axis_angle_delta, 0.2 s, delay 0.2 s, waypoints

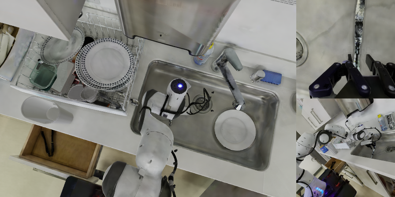R 728 -115 -106, 1 -1 -100, -26 97 -1, 38. Camera 465 -50 1077, 20 6 -98, 28 -96 0

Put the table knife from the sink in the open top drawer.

position: -0.1 -0.1 -0.2; rotation: 0.63 0.55 0.55 1.1; gripper: 3.7
